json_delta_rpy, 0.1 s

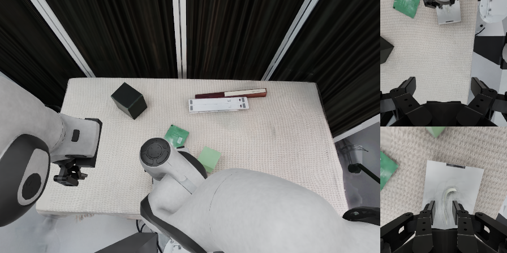R 334 68 66, 0 0 -100, -96 -29 0, 28. L 337 251 323, 2 3 -100, -100 1 -2, 85. Camera 216 -2 849, 37 -1 -93, 1 -100 2

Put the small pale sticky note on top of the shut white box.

{"right": {"position": {"x": 0.2, "y": 0.1, "z": 9.9}}}
